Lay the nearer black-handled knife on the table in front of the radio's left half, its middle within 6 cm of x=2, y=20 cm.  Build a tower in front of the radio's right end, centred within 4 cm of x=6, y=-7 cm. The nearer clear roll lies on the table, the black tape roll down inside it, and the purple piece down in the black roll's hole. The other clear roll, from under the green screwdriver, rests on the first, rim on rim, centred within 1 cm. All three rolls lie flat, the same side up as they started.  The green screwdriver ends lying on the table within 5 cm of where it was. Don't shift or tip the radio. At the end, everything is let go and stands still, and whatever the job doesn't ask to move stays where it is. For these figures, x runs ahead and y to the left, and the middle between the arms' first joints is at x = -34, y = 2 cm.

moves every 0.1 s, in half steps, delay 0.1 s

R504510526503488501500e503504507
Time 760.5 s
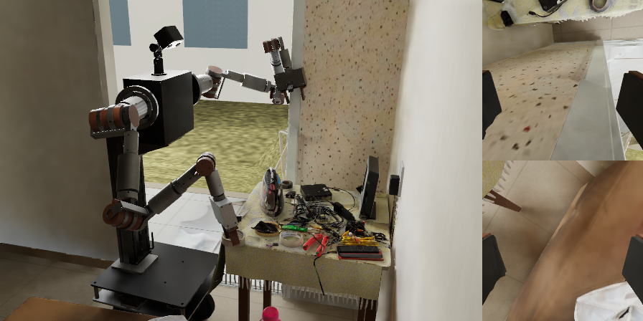C520 R492692578528595490529481406072e411668570 L570615781527596489411529535072e556603838

R511530603512458504500e511516530
R512546686523428504500e520528554
R503544736530410500500e523532568
R485528745531408497500e525530572
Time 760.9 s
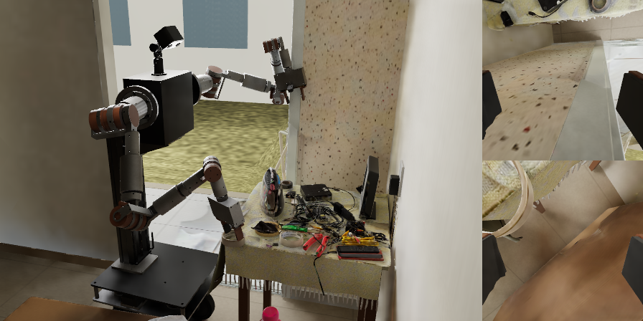C520 R493699599526596507556490418072e412672576 L570615781527596489411529535072e556603838

R474510710528422494500e524522564
R482498635519452495500e515512541
R493496554507482497500e508504516
R500496513
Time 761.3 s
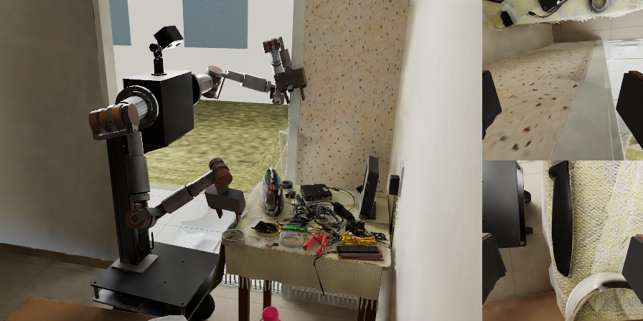C520 R488703642515591538592502460072e416677589 L570615781527596489411529535072e556603838

R500496504
R500496504
R501498504
hold
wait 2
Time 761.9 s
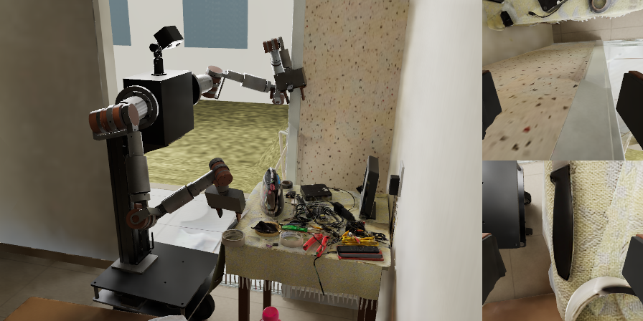C520 R488703643515591539592502461072e416677589 L570615781527596489411529535072e556603838

R504508509500498500469
R506516515500498500469
R505512513500498500490
R504512511
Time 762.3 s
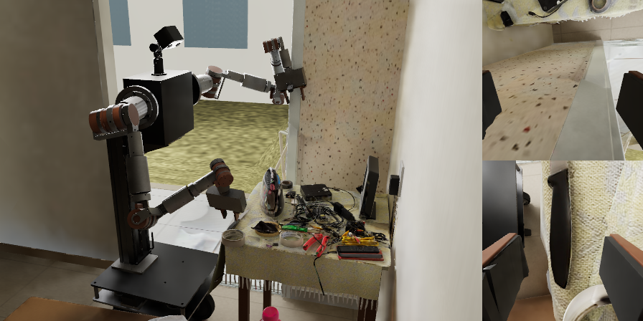C520 R489705644515591539592501462044e417677590 L570615781527596489411529535072e556603838

R505514513
R503514514
R501508508
R503508507
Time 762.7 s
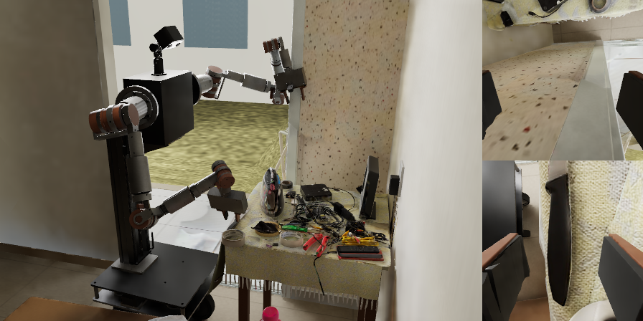C520 R491707647515591539592500462043e417678592 L570615781527596489411529535072e556603838

R504510509500498500500e503496497
R504510509e504496494
R503510507
R502508506
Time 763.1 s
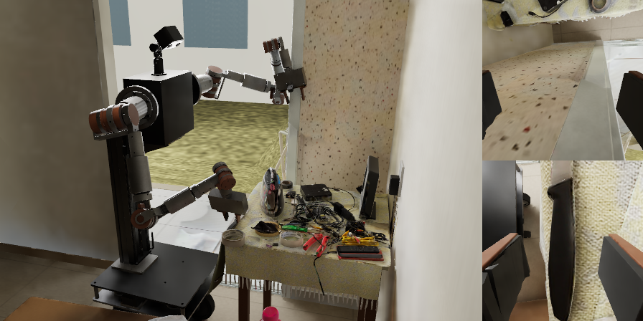C520 R491709649515591539593501463043e417678592 L570615781527596489411529535072e556603838

R502508506
R501508504
R500506504
R500506504
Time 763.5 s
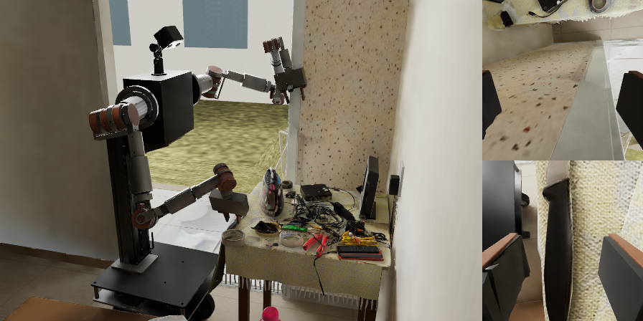C520 R492711650515591539593500463043e417678593 L570615781527596489411529535072e556603838

R501506504500498500500
R501506502
R501506502
R501504502
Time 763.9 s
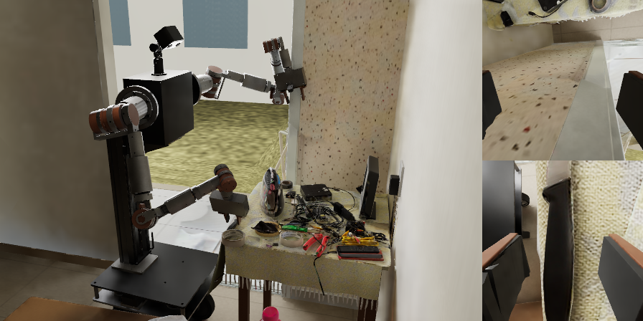C520 R492712650515591539593500463043e417678593 L570615781527596489411529535072e556603838

R501504502
R500506500
R500504500
R500504500
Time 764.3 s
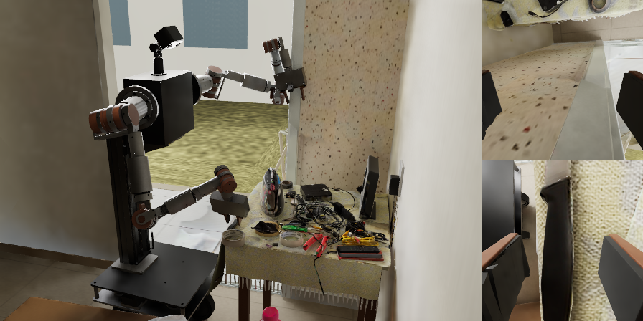C520 R492713650515591539593500463043e417678593 L570615781527596489411529535072e556603838

R498506501
R498506501e499496492
R500504500e501496491
R502504499
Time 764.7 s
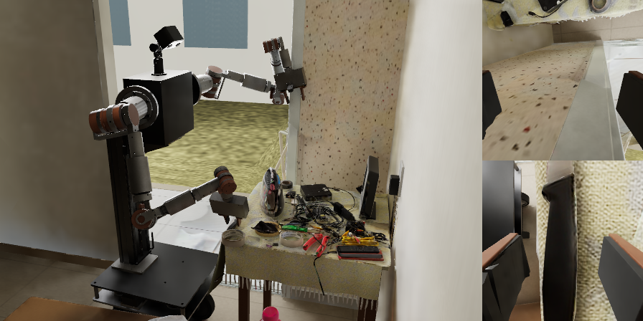C520 R492714651515591539593500464043e416678593 L570615781527596489411529535072e556603838

R500504500
R500504500
hold
hold
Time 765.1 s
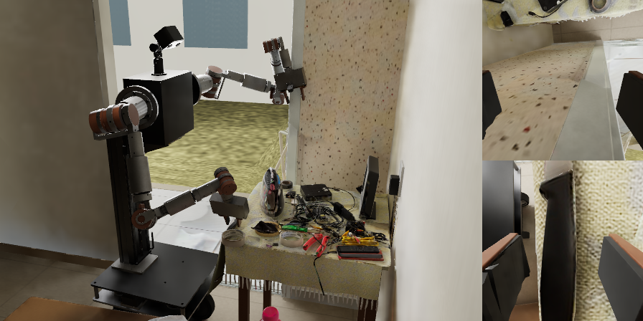C520 R492715651515591539593501464043e416678593 L570615781527596489411529535072e556603838

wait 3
R500502500
hold
R498502501
R500504500
R500504500
R500504500
hold
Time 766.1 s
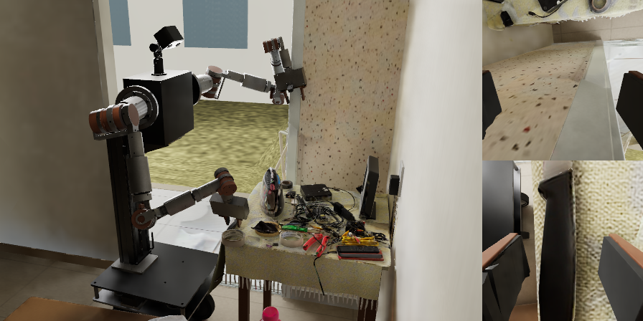C520 R492715651515591539593500464043e416678593 L570615781527596489411529535072e556603838

R500504500
hold
R500504500
hold
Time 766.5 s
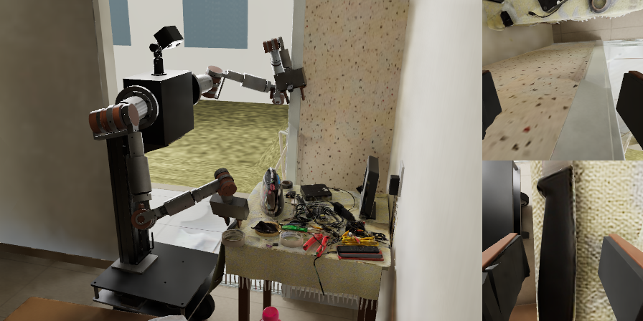C520 R492716651515591539593500463043e416678593 L570615781527596489411529535072e556603838

R500502500
R500504500
R500504500
R500500500
hold
R500500500
R500498500
R497496499
hold
R500500500500500500460
R500500500500500500460
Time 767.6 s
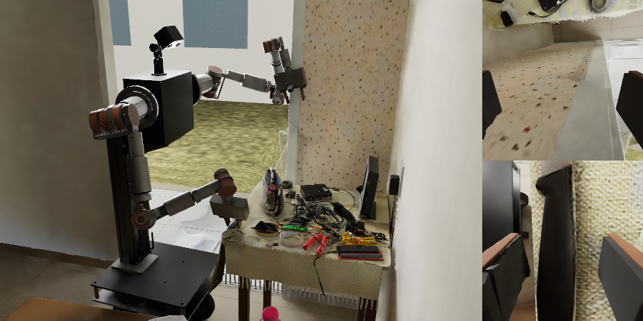C520 R492716651515591539593500463033e416678593 L570615781527596489411529535072e556603838

R500500500500500500477
R500498500500500500477
R500500500500500500477
R502462512498496494490
R505422524496492489490
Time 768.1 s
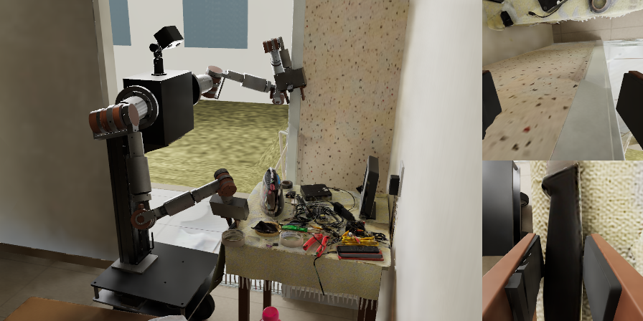C520 R492715651515591539593500464023e417678593 L570615781527596489411529535072e556603838

R514422555492486479490
R521434578488482473490
R512464549494490483490
R505490513
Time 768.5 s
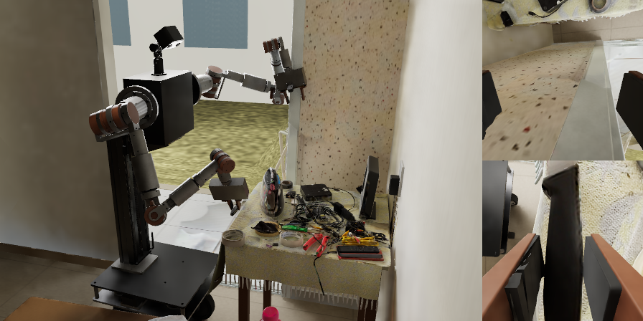C520 R494701663524590535595484474023e424677597 L570615781527596489411529535072e556603838

hold
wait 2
R506504511e504500509
R522518541502506499490e511504534
R540532579501510497490e518508564
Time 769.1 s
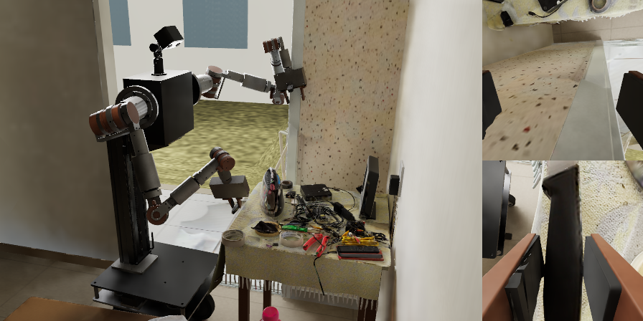C520 R495701663525590534595483474023e425677599 L570615781527596489411529535072e556603838

R548538610498510494490e525506589
R549536636496510489490e526502603
R543528648494506483490e524494609
R533514650495500481490e520488606
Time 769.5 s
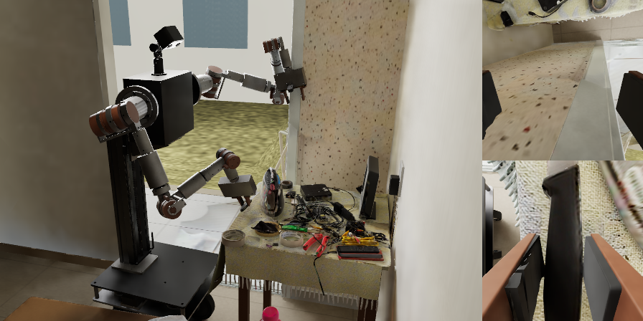C520 R507710689535589530591476466023e430677619 L570615781527596489411529535072e556603838

R525502636494496479490e516484594
R517492607495496481490e513484574
R506490568498496488490e508488544
R502494527e503494518
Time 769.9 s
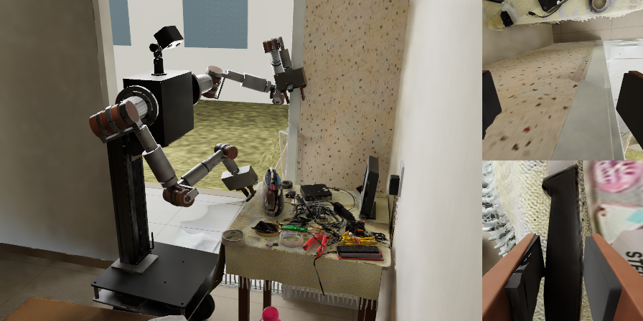C520 R512711714546584527587462468023e433675636 L570615781527596489411529535072e556603838

R500498506
hold
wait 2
R502504499
R504508499
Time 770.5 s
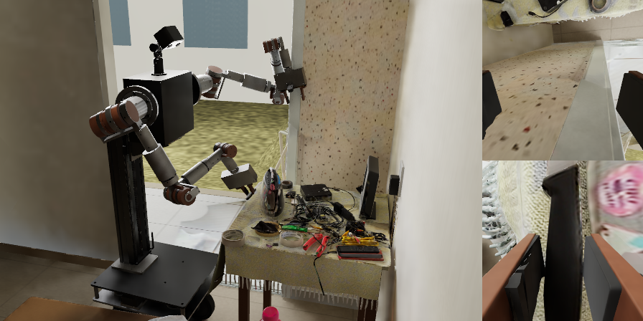C520 R512710717548584527587460470023e433675638 L570615781527596489411529535072e556603838

R504506499
R502506499
R502506499e514494486
R502506499e518492485
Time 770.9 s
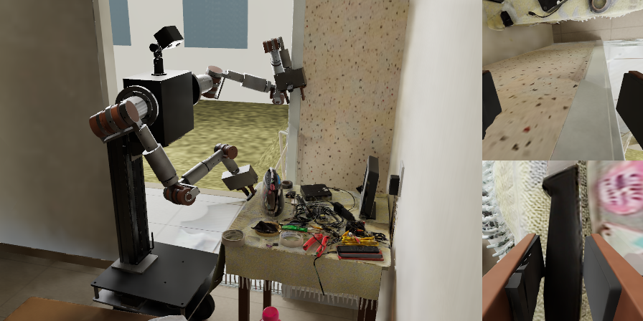C520 R513712717548584527587461469023e434675638 L570615781527596489411529535072e556603838

R505504496
hold
R500502500
R502504499
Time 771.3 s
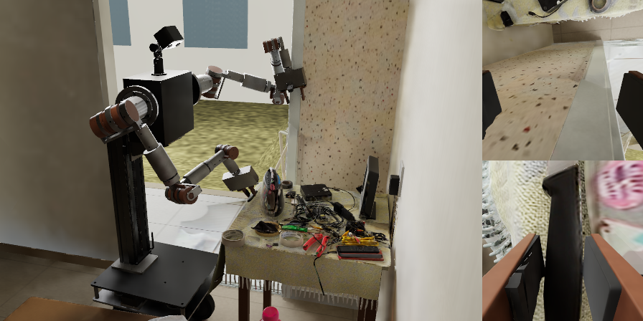C520 R513712717548584527586460469023e436674636 L570615781527596489411529535072e556603838

R502504499e512494491
R500504500e513494489
R502504499
hold
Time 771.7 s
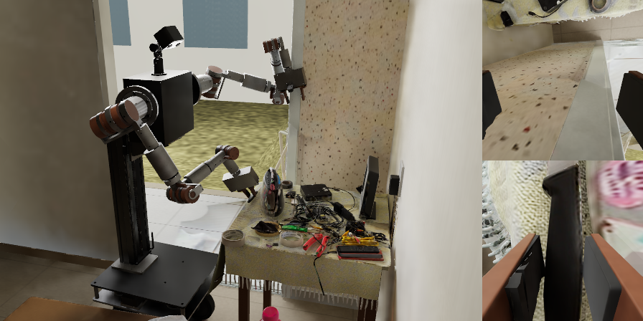C520 R514713716548584527586460469023e437673635 L570615781527596489411529535072e556603838

R500502500
R500504500
R500506500
R500504500e512494491
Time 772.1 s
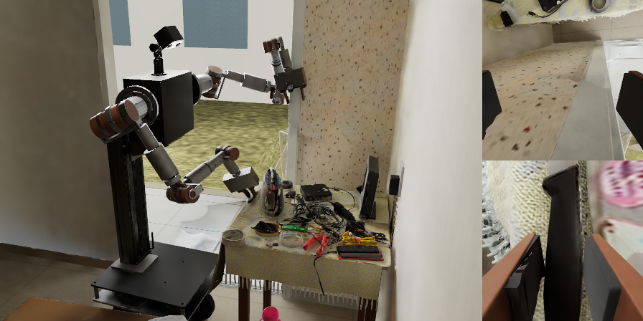C520 R514714717548583527586460469023e437673634 L570615781527596489411529535072e556603838

Re514492491
hold
hold
hold
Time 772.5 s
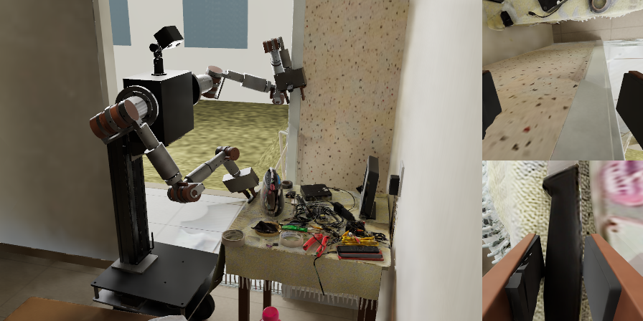C520 R514714717548584527586460469023e438672633 L570615781527596489411529535072e556603838

hold
R500500500500500500514
R500502500500500500512
R502500499499500498505
hold
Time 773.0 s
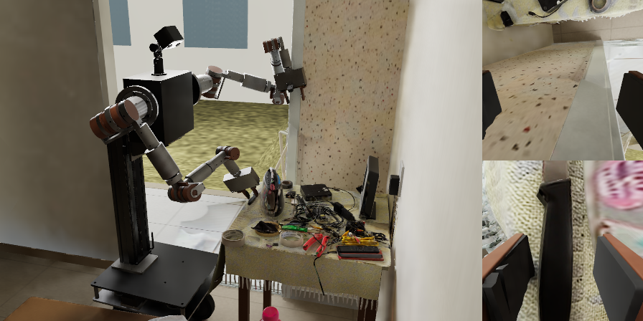C520 R514714717549583527586459469036e439672633 L570615781527596489411529535072e556603838

hold
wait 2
R486478490500502500500
R473454480501504502500
R470442466505516507500
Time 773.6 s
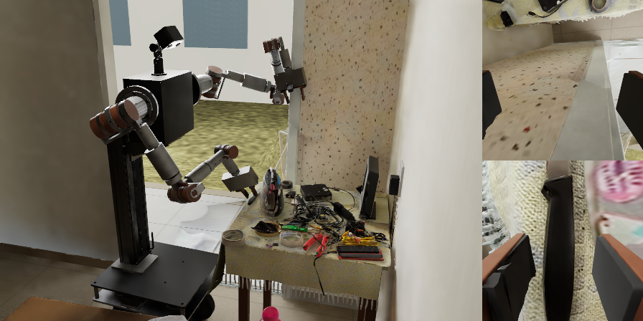C520 R512711715548583526586460468035e438672632 L570615781527596489411529535072e556603838

R471438456508528510500
R472438453508530510500
R471438451508530510500
R471438451509530512500e511494496
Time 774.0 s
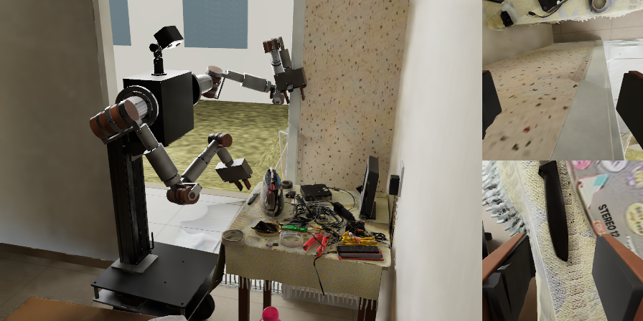C520 R505700707546586522582468453035e438673631 L570615781527596489411529535072e556603838

R472438453509530512500e518490496
R486462473504516505500
R499490496
hold
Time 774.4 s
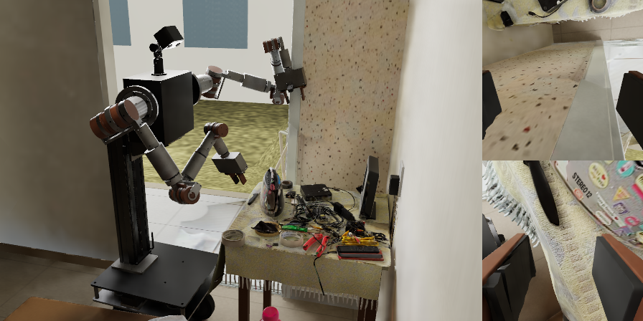C520 R500688697544588517572477435035e440672631 L570615781527596489411529535072e556603838

hold
R500504496e500500494
R502514482501506504500e504500477
R499526462502512510500e509496456
R499536441500518513500e512492436
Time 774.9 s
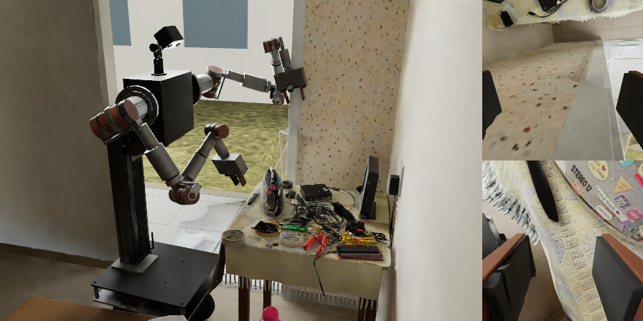C520 R500690696543589517572478434035e440672629 L570615781527596489411529535072e556603838

R501544423501526515500e514486418
R498546404503530518500e514478405
R495544389501536521500e511470393
R493538374500544523500e510462390
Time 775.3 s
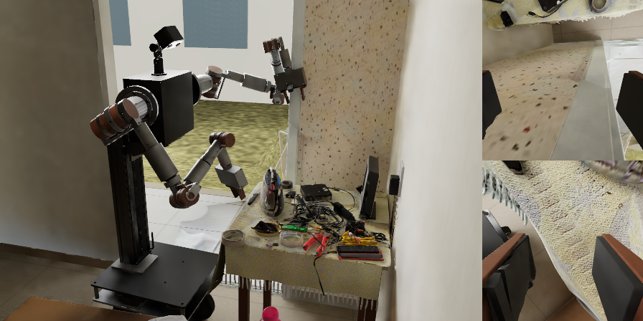C520 R499700677533594511557489419035e443668609 L570615781527596489411529535072e556603838

R492528364500548523500e504454385
R489520361502552523500e497446384
R484510361501554521500e490440388
R481498364499556520500e485438397
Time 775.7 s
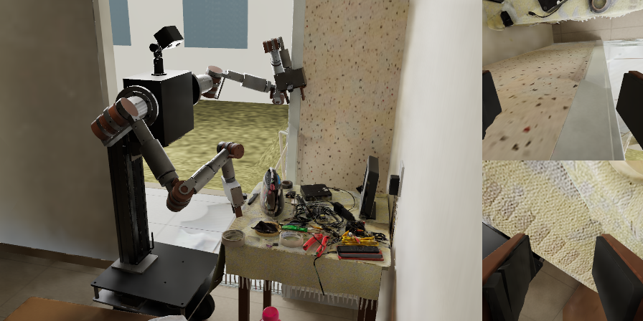C520 R496705649517598503523499403035e443657585 L570615781527596489411529535072e556603838

R481488375501556519500e481438409
R480482390502552516500e478440419
R479480405500546513500e477446432
R482480423499538509500e478456446
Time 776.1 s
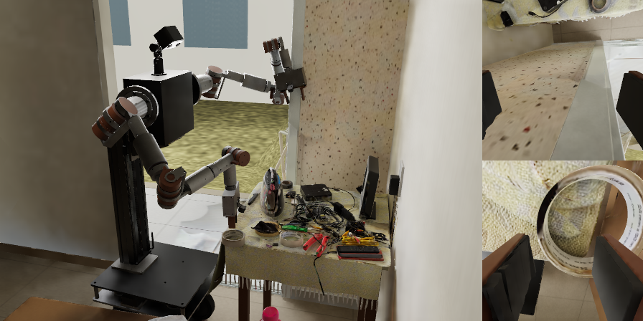C520 R491703624504600500482501402035e439645567 L570615781527596489411529535072e556603838

R488484445500528506500e482466462
R494490468500516504500e490480478
R498496488499506503500e497492493
hold
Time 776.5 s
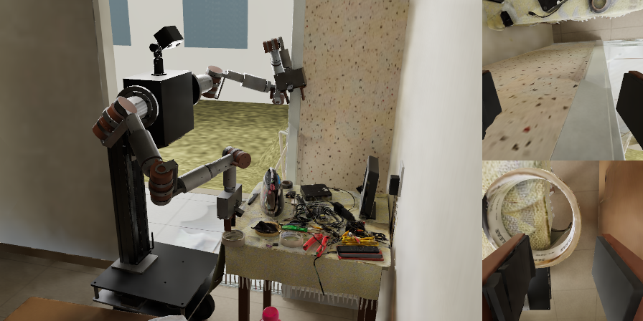C520 R489700614500600500464500407035e436638559 L570615781527596489411529535072e556603838

hold
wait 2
L501504497e499504498
L504512488496494500500e500514489
L508522476494488500500e501528480
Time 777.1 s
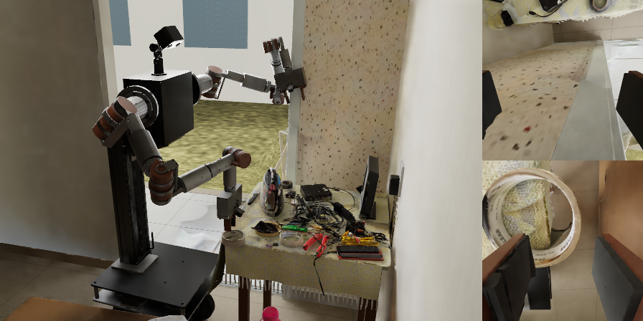C520 R489700614500600500464500407035e436638559 L570616780527596489411529534072e556604838

L510534464492486501500e500540470
L510544453487480500500e495556463
L510556447484476504500e490570457
L510566441482472504500e484582452
